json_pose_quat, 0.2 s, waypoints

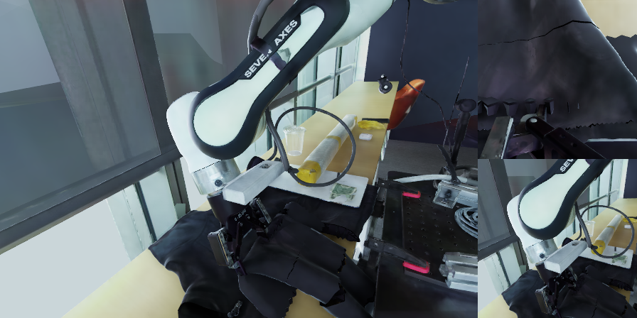R 529 296 63, -45 5 -89, 1 100 5, 89. Camera 341 578 444, 54 -73 -41, -82 -56 -9
{"arm": {"position": [0.529, 0.296, 0.063], "rotation": [0.229, 0.004, -0.973, -0.027], "gripper": 0.089}}

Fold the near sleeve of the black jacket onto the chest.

{"arm": {"position": [0.510, 0.293, 0.057], "rotation": [0.217, 0.002, -0.976, -0.001]}}
